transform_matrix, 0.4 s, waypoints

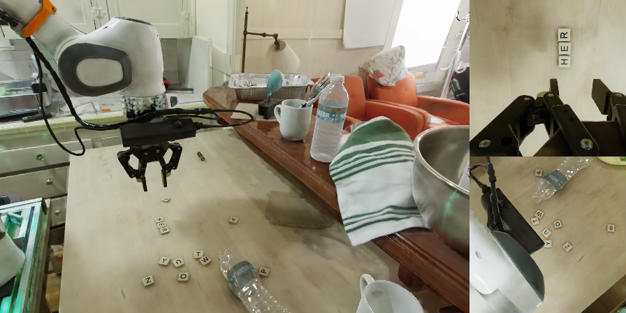R 361 -13 110, 1 -1 -100, -100 0 -1, 42. Camera 280 -588 474, 40 79 -46, 90 -43 3
matrix: -0.005 -1.000 0.005 0.361 -1.000 0.005 -0.006 -0.013 0.006 -0.005 -1.000 0.110; gripper: 0.042

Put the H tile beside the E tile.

matrix: 0.008 -1.000 0.004 0.361 -1.000 -0.008 -0.003 -0.013 0.003 -0.004 -1.000 0.108; gripper: 0.041
